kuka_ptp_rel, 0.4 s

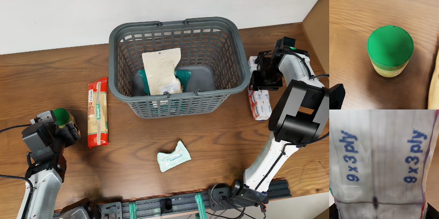R joints -26 122 94 -54 -2 -17, 396 -433 68, 14 -5 -99, -13 -99 3, 59. L joints 17 65 25 -2 0 -1, 301 345 108, 72 22 -66, 30 -96 0, 97. Camera 21 -1 830, 39 -5 -92, -13 -99 0

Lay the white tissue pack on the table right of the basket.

R: PTP_REL {A1 -0.01, A2 0.24, A3 -0.23, A4 0.32, A5 0.00, A6 -0.03}
R: GRIP(19.1)
L: GRIP(98.4)
